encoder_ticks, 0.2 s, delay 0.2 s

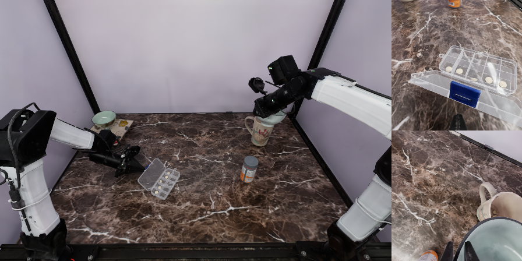R joints 26 94 93 -50 0 -6, 403 -230 248, 56 25 -79, 47 -88 5, 13. L joints -6 110 54 -26 62 80, 298 217 47, -4 -89 -46, -100 4 2, 0. Camera -176 -1 655, 76 0 -65, 0 -100 -1
2349,3117,3102,1478,2045,1979,13,1975,3299,2660,1756,2748,2961,0

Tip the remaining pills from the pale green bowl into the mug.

2448,3082,2994,1618,2089,2004,0,1975,3299,2660,1756,2748,2961,0
